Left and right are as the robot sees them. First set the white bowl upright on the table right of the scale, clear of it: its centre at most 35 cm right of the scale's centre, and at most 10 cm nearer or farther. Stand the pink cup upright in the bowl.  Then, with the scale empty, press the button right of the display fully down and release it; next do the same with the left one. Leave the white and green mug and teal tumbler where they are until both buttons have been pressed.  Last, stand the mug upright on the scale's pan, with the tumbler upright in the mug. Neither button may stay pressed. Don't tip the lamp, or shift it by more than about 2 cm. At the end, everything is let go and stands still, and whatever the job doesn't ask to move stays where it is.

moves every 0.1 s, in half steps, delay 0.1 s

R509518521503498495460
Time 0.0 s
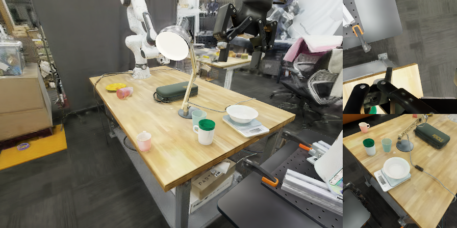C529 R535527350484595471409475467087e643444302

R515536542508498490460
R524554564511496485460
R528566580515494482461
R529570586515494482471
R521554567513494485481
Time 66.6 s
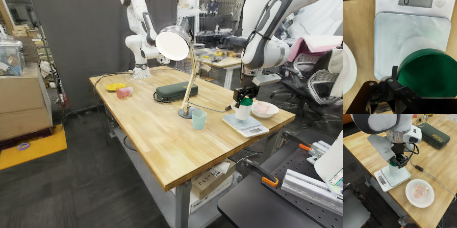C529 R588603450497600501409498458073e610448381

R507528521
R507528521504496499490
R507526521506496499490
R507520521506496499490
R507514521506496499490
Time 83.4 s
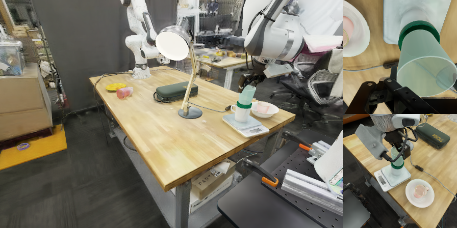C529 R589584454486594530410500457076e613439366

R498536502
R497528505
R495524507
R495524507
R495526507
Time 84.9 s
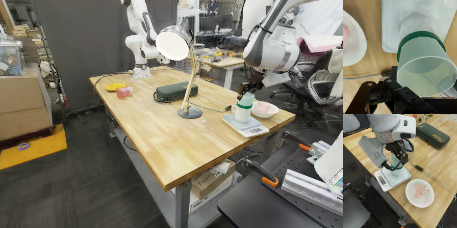C529 R589592454486595529410501456076e614443374

hold
hold
hold
hold
hold
R502498500500500500514
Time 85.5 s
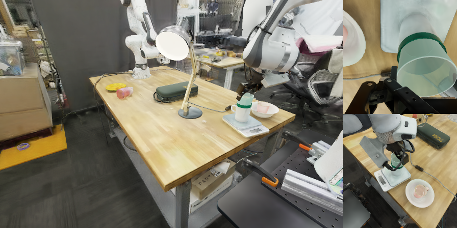C529 R588593454486595529410500456076e614444375

R502496500500500500512
R502496500500500500512
R502496498500500500507
R502470498
R501444496
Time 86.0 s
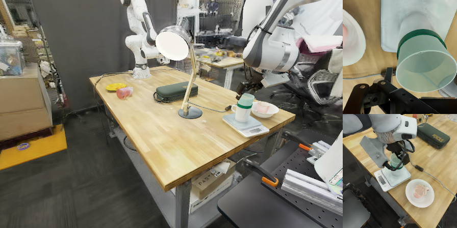C529 R588592455486594530410500456087e614443373

R506406482
R515378466
R527380445
R538396428
R532436432496498493500
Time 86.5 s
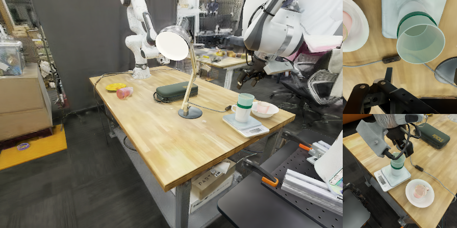C529 R589575454484594531409498458087e612437360

R522466444499496494500
R516488460
R512500469
R505504476
R502502479
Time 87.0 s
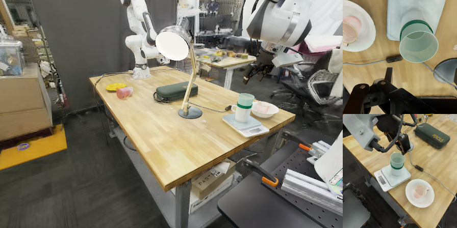C529 R592571449486594531410500457087e606434348

R503500485
R502496489
R503496495
R502498498
hold
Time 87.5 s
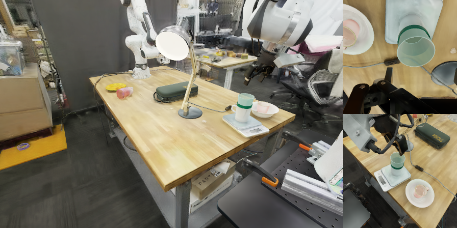C529 R592571447486594530410500456087e605433346

hold
hold
hold
hold
hold
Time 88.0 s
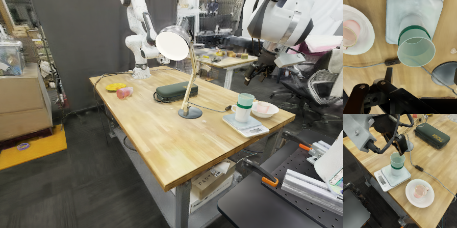C529 R592571447486594530410500456087e605433346

hold
hold
hold
hold
hold
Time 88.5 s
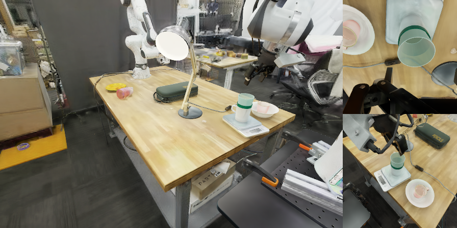C529 R592571447486594530410500456087e605433346

hold
hold
hold
hold
hold
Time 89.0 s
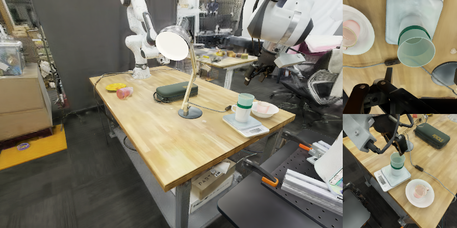C529 R592571447486594530410500456087e605433346

done
